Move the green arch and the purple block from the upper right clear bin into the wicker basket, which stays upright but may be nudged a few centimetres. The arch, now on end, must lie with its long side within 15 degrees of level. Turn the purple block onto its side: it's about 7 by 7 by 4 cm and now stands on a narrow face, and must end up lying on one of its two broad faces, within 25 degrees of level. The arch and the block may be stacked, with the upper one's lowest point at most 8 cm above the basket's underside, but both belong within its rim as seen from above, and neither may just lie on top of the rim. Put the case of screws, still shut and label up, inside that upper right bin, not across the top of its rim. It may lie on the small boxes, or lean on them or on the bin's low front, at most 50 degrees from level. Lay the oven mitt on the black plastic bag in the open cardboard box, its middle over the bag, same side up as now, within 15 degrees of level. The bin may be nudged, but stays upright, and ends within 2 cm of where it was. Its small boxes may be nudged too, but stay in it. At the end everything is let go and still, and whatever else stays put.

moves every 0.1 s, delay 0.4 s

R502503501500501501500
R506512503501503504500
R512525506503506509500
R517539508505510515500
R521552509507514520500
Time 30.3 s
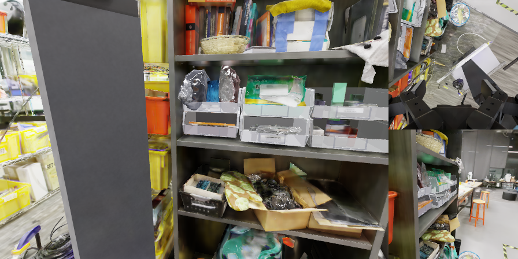C515 R512401392499600498501498400085

R523563509508518524500
R523571509509521526500
R522577507510525529500
R519580506512528531500
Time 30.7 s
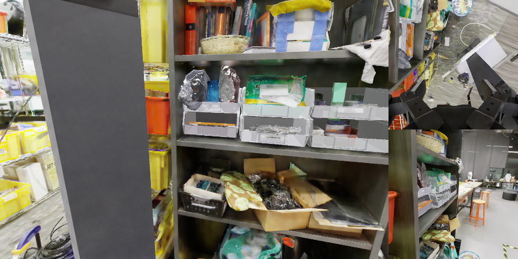C515 R518412394484599504490503401085

R516581504513530533500
R512579503513532533500
R510576502513534534500
R507572501513535534500
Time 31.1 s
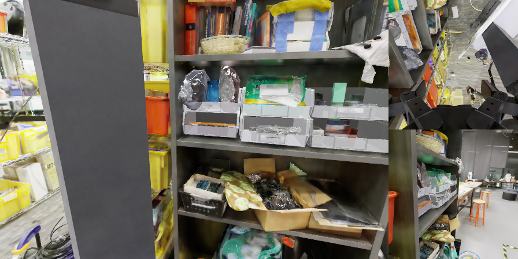C515 R527439397456586526460507409085

R505567501513535533500
R502562500513534532500
R501555501512533530500
R500548500511531528500
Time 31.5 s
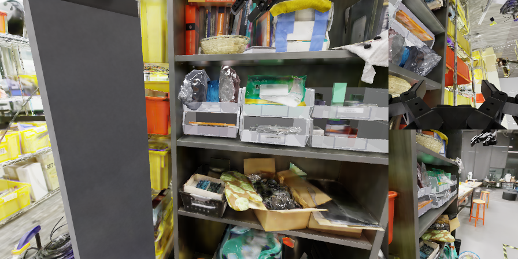C515 R532466398443557560425496434085

R499540501510528525500
R499533500509524522500
R498526501507519518500
R498519500505514514500
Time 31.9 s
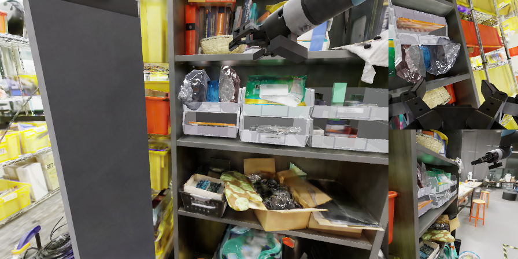C515 R533487398459526587410472467085

R498511501503509509500
R498504501502504504500
R498501501
R497500501
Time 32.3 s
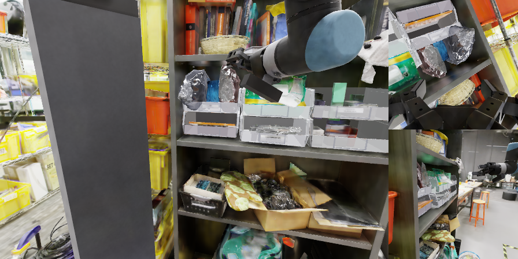C515 R534498398479510597413453486085

R498500501
R498500501
hold
hold
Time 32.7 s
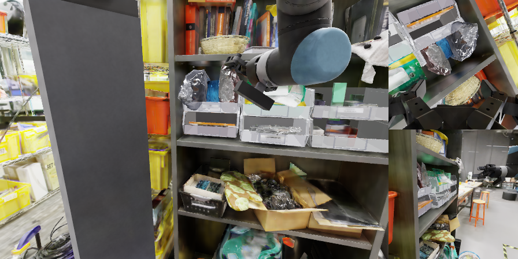C515 R534499398482508598414450489085

hold
R502502500500501501500
R509509499501502504500
R519520498501504507500
R529533497502505510500
R536545498502507512500
R541557498503509515500
R543568500503511518500
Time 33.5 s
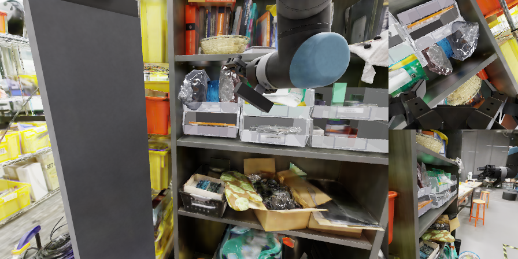C515 R536502398484506599416447490085

R542579501504511521500
R537589504504512522500
R531598506504512523500
R523603509504513524500
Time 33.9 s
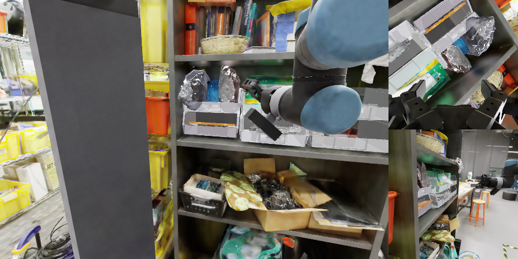C515 R550521397494501600426433497085

R514607511504512525500
R503608513504512525500
R493606514504512525500
R484601516503512524500
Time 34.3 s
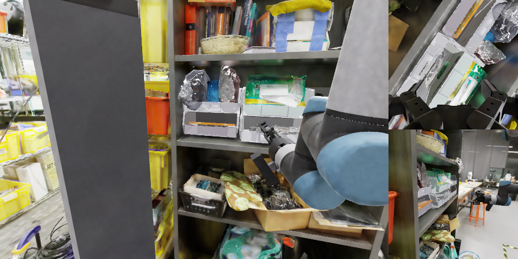C515 R562555399510497599448414503085

R477594516503511523500
R471585516503510521500
R469575514503509519500
R468563513502508516500
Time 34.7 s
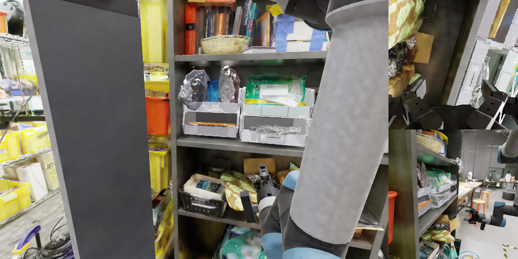C515 R561594404527498596478402504085

R472550511501506513500
R477536509501504510500
R486521506501502506500
R494509503
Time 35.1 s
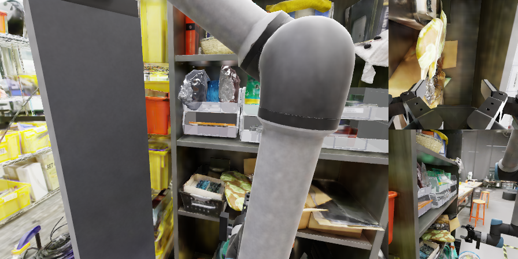C515 R551622409538503593503400502085

R499502501
hold
hold
hold
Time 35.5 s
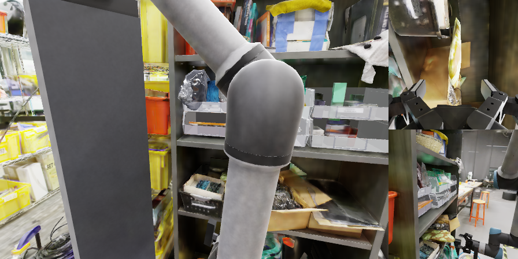C515 R544632411541506591513401500085

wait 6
R505503507499500500500
R513505525498500500500
R520501544
R518495544501500500500
R509494525
R502498506
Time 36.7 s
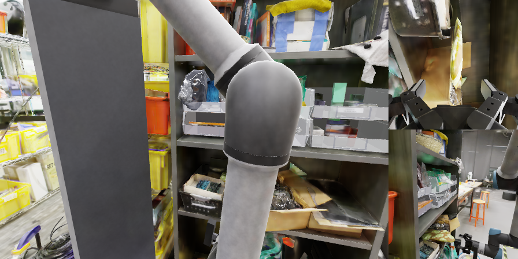C515 R546633414541507591513401501085

hold
hold
hold
hold
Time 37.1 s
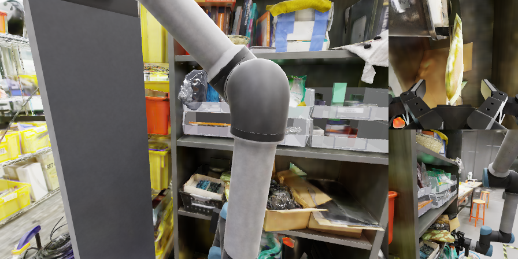C515 R550632425541506591513401501085

R500500500500501500460
R499500500500500500460
R499500500500500500460
R500500500500500500460
R501499500500501500460
R500499500500500500460
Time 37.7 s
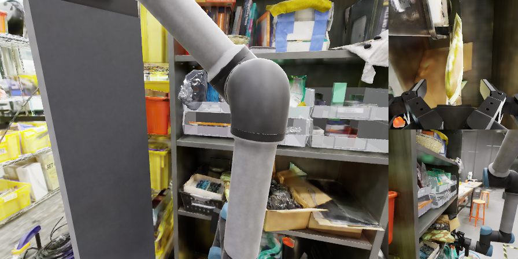C515 R550632425541506591513401501068

R499499500500500500473
R500500500500500500484
R500500500500500500484
R500500500500500500484
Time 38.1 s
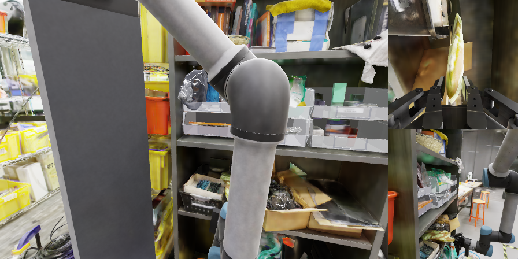C515 R550632425542506591513401501016

R500499500
hold
R503487498
R506474495
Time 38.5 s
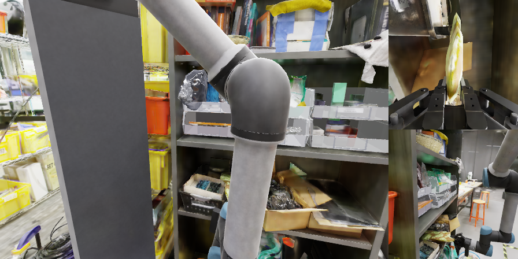C515 R550632425541506591513401501016

R508464493
R509463493
R509464493
R509463493
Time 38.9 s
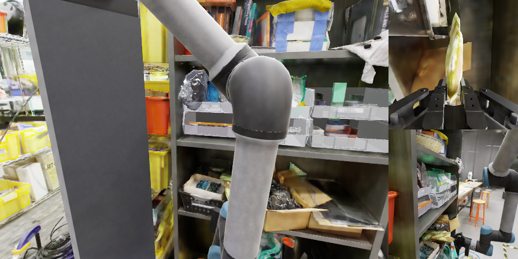C515 R551628425541506591513401500016

R506476495
R503489498
hold
hold
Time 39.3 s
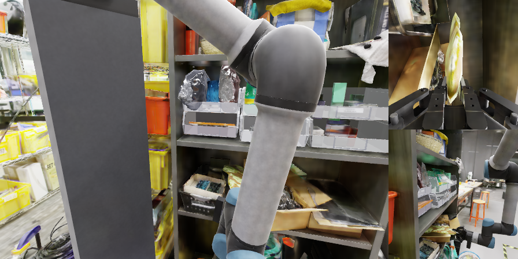C515 R554615422541506591513401500016

hold
R507504501499501499490
R524513504496505497490
R546524509492510495490
R560531514487514494490
R561532517485515494490
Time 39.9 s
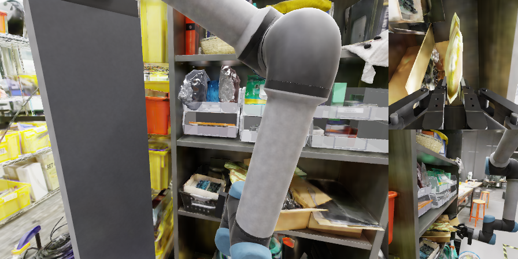C515 R555612422542506591512401501016

R551527516486513494490
R533519511490508496490
R514509505495503498490
R502503502
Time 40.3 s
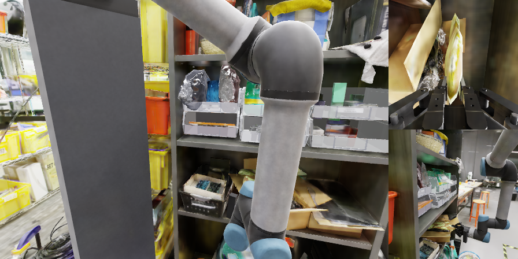C515 R574621426555514582507401513016

R497502501
R497502500
R497502500
R497502500
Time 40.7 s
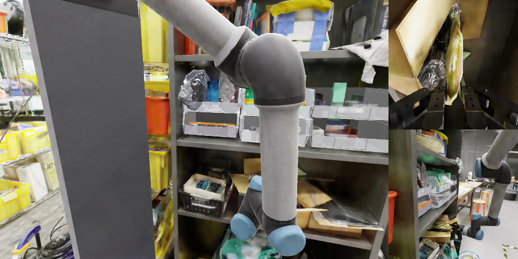C515 R583625428562519577504402521016

R498501500
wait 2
R500501501494500505530
R501501502488500510530
R502500503483500514530
R503499504483500514519
R500499498487500510509
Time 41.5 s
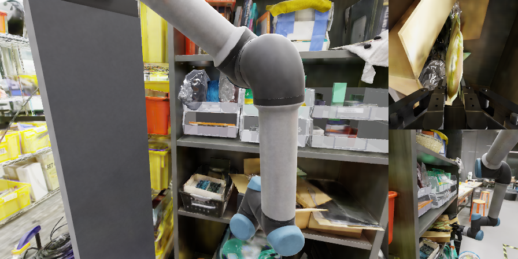C515 R582626429561521576505403522016

R496500493491500506500
R493501488494500504500
R496500491496500503500
R497496490
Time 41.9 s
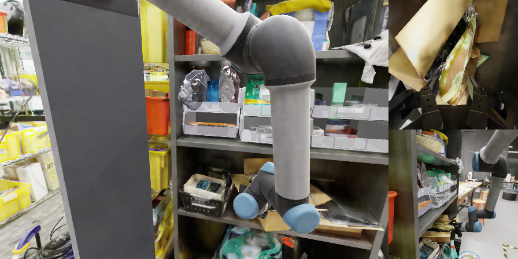C515 R582627429555546569522412542046

R497492490
R495490488499500500500
R496491488
R496491489
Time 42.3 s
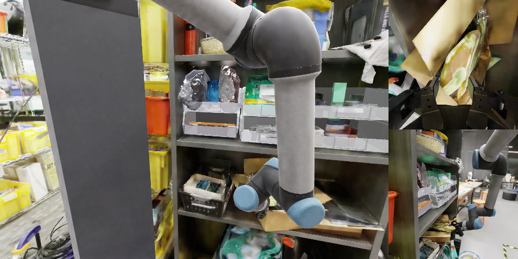C515 R578628426553552567525415547046

R497492490
R491481483
R484471474502500498500
R488474479
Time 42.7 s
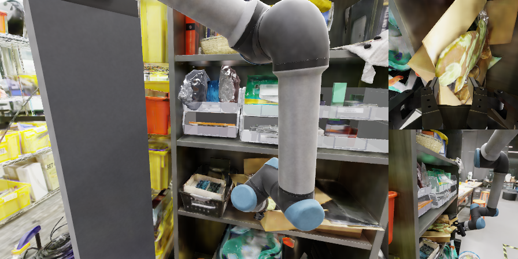C515 R575626421553553566526416547046

R498487490
R505497500
R504497500
R504497500
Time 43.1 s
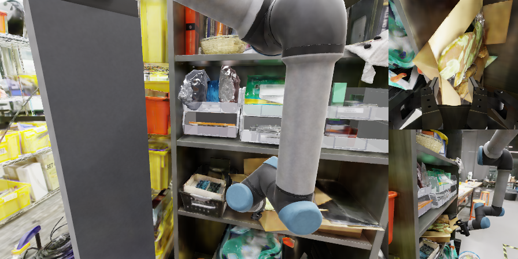C515 R569619414553552567525415546046

R504497499
R504498500
R502499500
hold
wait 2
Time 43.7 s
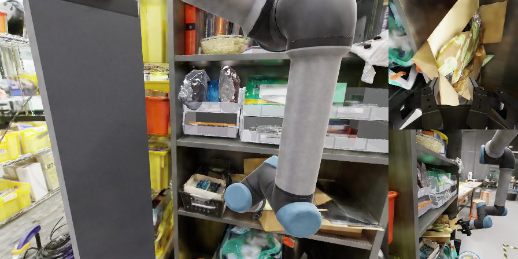C515 R570618414554552567525415546046

R503480489500500500515
R505460478500500500515
R504465480500500500513
R502485492
hold
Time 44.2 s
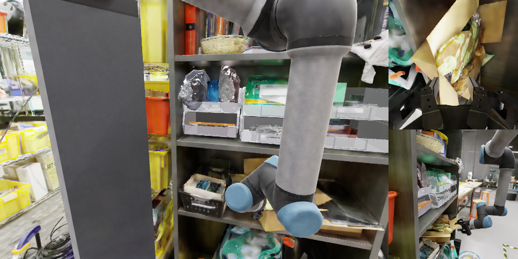C515 R570617413554551567525415546048

R498501500
hold
hold
hold
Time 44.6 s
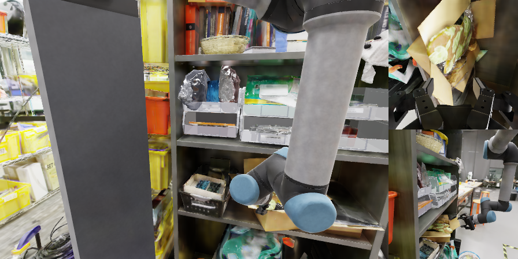C515 R572608408554551567524415546061

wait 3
R505495501499499497500
R522481503497495490500
R546459506495490479500
R569435509492486468500
R582414512490483459500
R587397514487481453500
R585385516486480449500
R577379516485482448500
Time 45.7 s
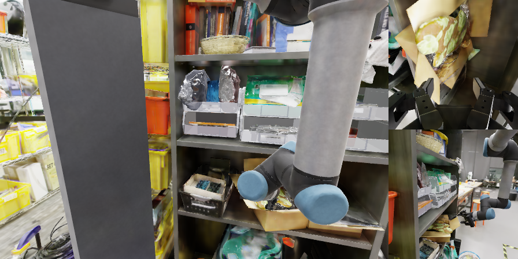C515 R585596410557543570501414552061

R566380516485484449500
R553387515485487452500
R540401514487489458500
R527422511490492467500
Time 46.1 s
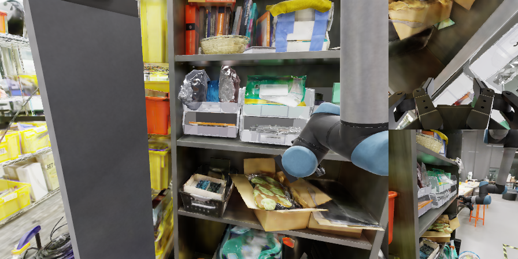C515 R615558415558519579442442557061

R516450507494495479500
R508476503497498490500
R503492501499499497500
R501497501
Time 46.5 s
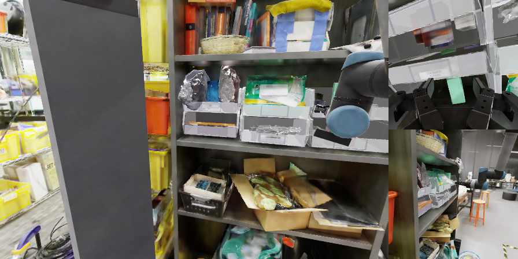C515 R630522420552503585415491552061

R502496501
R502496500
R502496500
R502497500
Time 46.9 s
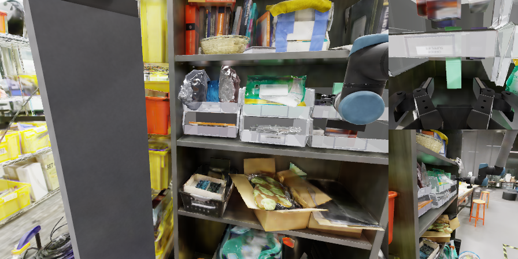C515 R632517421551501586414499551061

R501498500
hold
hold
hold
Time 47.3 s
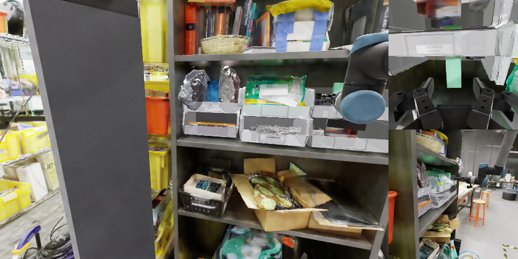C515 R632516421551501586414500551061

hold
R510501513
R528501542
R542500571
R535500569
R516502539
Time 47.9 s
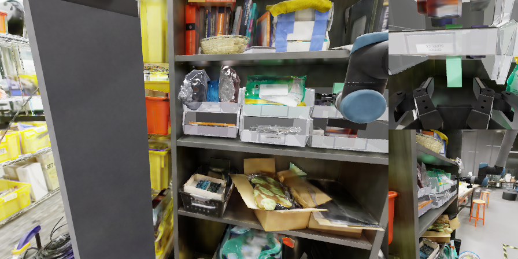C515 R633516422550500586414500550061

R503504511
R498505500
R498505500
R498505500
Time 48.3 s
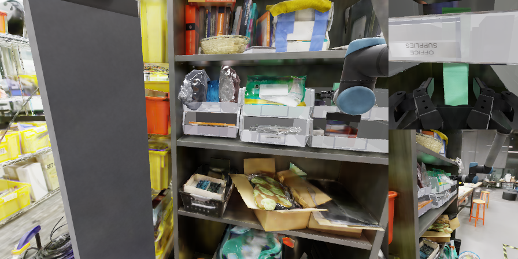C515 R645514443550500586414501550061

R499504500
R499503500
R499502500
hold
hold
